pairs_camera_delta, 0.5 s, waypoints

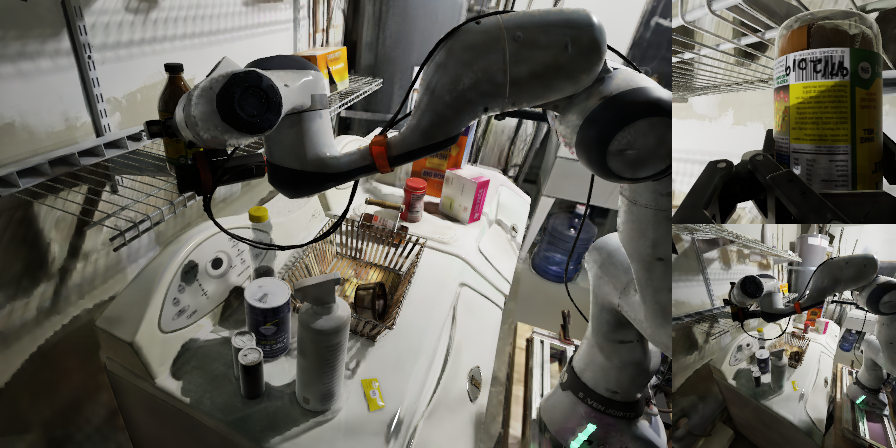R -277 -171 713, -54 -13 83, -83 25 -50, 70. Camera 630, 6 -85 -53

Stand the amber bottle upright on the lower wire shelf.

position x=-6 y=-1 z=+3 rotation rx=+0.4 ry=+0.2 rz=+0.3 grip=-40
